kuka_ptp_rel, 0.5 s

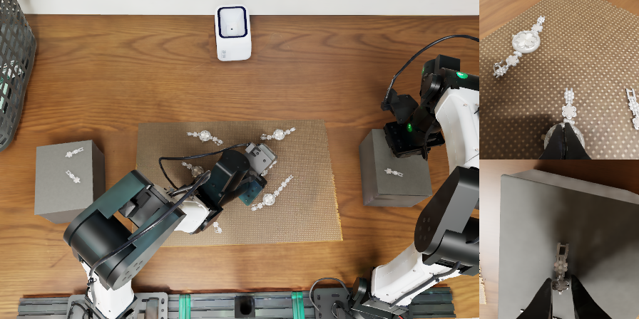R joints -17 103 80 -69 0 -27, 305 -339 115, -3 0 -100, 19 -98 -1, 11. L joints -43 108 36 36 5 3, 303 -52 29, 53 -61 -59, -75 -66 1, 1. Camera -8 32 903, 36 -4 -93, -3 -100 3

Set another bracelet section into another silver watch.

R: PTP_REL {A1 -0.03, A2 0.11, A3 0.07, A4 0.03, A5 0.00, A6 -0.03}
R: GRIP(7.7)
